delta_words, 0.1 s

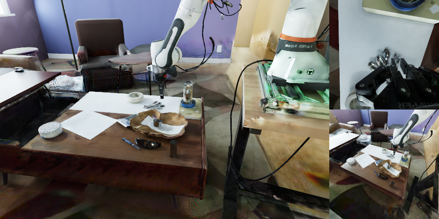R -16 533 1139, 6 100 1, -1 1 -100, 19. Camera 621, 0 48 87, 100 0 0

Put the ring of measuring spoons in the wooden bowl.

R right 2 down 21 away 24 tipnear 1 ccw 3 tipleft 1 open 1
